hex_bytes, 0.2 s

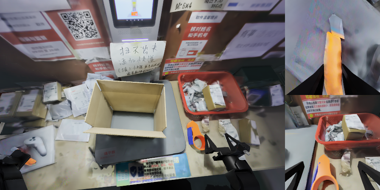R 361 542 61, -6 36 93, 100 4 5, 99. L -591 687 -33, -36 91 21, 49 0 87, 31. Camera 714, 3 90 44, 100 -3 0

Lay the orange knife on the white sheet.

8008008008008008000288048027FB800800800FFF
